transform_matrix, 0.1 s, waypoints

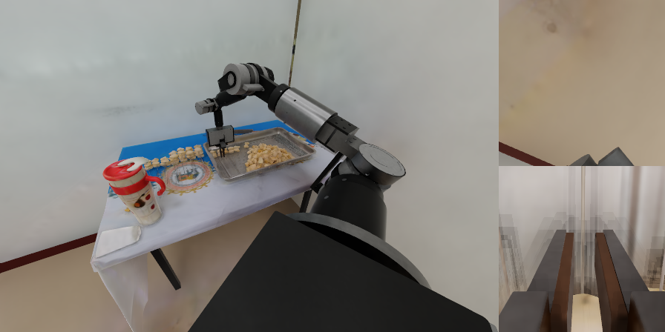R 714 -646 29, 0 0 -100, 50 86 0, 8. L 415 539 304, -2 -1 -100, -100 0 2, 74. Base. Head -55 36. Camera 105 -46 556, 46 -67 -59, -82 -57 0
right matrix: -0.863 0.505 0.001 0.714 0.505 0.863 0.000 -0.646 -0.001 0.000 -1.000 0.029; gripper: 0.008
left matrix: 0.004 -1.000 -0.021 0.415 -1.000 -0.003 -0.014 0.539 0.014 0.021 -1.000 0.304; gripper: 0.074
base: 0.000 0.000 0.000
head: -0.960 0.620

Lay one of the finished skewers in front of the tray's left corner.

right matrix: -0.856 0.517 0.000 0.715 0.517 0.856 -0.002 -0.646 -0.001 -0.002 -1.000 0.027; gripper: 0.007
left matrix: 0.004 -1.000 -0.020 0.415 -1.000 -0.004 -0.014 0.539 0.014 0.020 -1.000 0.304
head: -0.953 0.620
